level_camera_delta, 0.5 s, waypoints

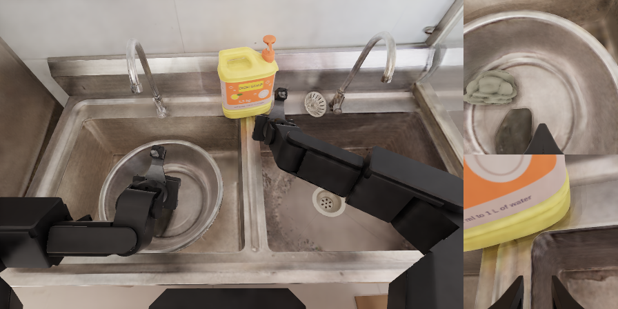R 84 588 442, -16 66 74, 97 23 0, 20. L -176 585 257, 4 78 63, 99 6 -14, 0. Camera 836, -2 87 50, 100 2 0

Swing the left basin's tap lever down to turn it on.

R650493527532540511501 L495480652521501556500
